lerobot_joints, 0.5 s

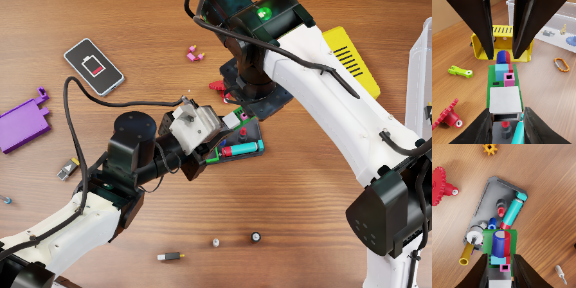R joints 34 116 113 -85 3 87, 328 -39 176, 4 -3 -100, -81 -58 -2, 18. L joints -27 81 25 34 30 12, 298 9 148, 51 -80 -32, -85 -53 -1, 21. Camera 19 35 906, 31 -2 -95, -1 -100 1
{"right_j1.pos": 34.0, "right_j2.pos": 116.3, "right_j3.pos": 112.6, "right_j4.pos": -85.1, "right_j5.pos": 3.1, "right_j6.pos": 87.2, "right_grip.pos": 19, "left_j1.pos": -27.1, "left_j2.pos": 81.0, "left_j3.pos": 25.3, "left_j4.pos": 33.8, "left_j5.pos": 29.6, "left_j6.pos": 12.3, "left_grip.pos": 23}

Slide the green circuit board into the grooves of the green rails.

{"right_j1.pos": 34.1, "right_j2.pos": 117.2, "right_j3.pos": 113.8, "right_j4.pos": -85.7, "right_j5.pos": 4.2, "right_j6.pos": 87.7, "right_grip.pos": 18, "left_j1.pos": -27.3, "left_j2.pos": 81.1, "left_j3.pos": 25.2, "left_j4.pos": 33.2, "left_j5.pos": 29.1, "left_j6.pos": 12.5, "left_grip.pos": 0}
